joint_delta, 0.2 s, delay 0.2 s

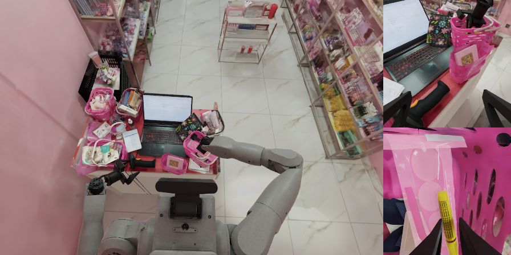R joints -78 -42 108 103 -90 -54 -28, 554 -98 81, 29 4 -96, 78 -58 22, 22. L joints -38 26 32 -133 17 28 59, 347 307 240, 61 -67 -43, -74 -68 0, 89. Camera 30 -6 1318, 48 -1 -88, 3 -100 2

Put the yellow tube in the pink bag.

R513506500488517501512501
